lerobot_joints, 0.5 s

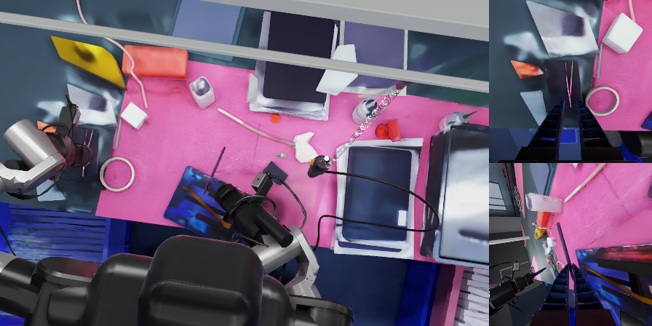R joints 12 -21 35 -123 -23 44 -25, 271 27 103, 51 61 -61, -37 -49 -79, 6. L joints -19 85 -45 -110 -116 -55 -129, 296 388 80, 14 1 -99, 4 -100 0, 23. Camera 152 -68 1417, 14 2 -99, 15 -99 0
{"right_j1.pos": 12.4, "right_j2.pos": -20.7, "right_j3.pos": 34.7, "right_j4.pos": -123.4, "right_j5.pos": -23.4, "right_j6.pos": 44.1, "right_j7.pos": -25.2, "right_grip.pos": 6, "left_j1.pos": -19.4, "left_j2.pos": 84.5, "left_j3.pos": -44.5, "left_j4.pos": -110.2, "left_j5.pos": -115.5, "left_j6.pos": -55.4, "left_j7.pos": -128.8, "left_grip.pos": 23}

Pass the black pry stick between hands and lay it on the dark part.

{"right_j1.pos": 8.6, "right_j2.pos": -21.5, "right_j3.pos": 36.8, "right_j4.pos": -119.7, "right_j5.pos": -25.4, "right_j6.pos": 39.0, "right_j7.pos": -24.3, "right_grip.pos": 0, "left_j1.pos": -19.4, "left_j2.pos": 84.5, "left_j3.pos": -44.5, "left_j4.pos": -110.2, "left_j5.pos": -115.5, "left_j6.pos": -55.4, "left_j7.pos": -128.8, "left_grip.pos": 23}
